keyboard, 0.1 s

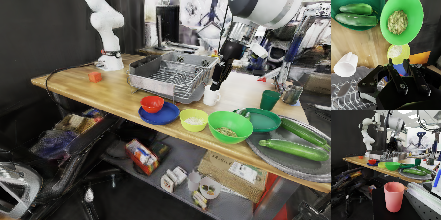R 197 247 559, -26 96 -9, -58 -23 -78, 36. Camera 412, 2 53 84, 100 -3 0

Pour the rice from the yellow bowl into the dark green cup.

> a1 f12 w1 x1
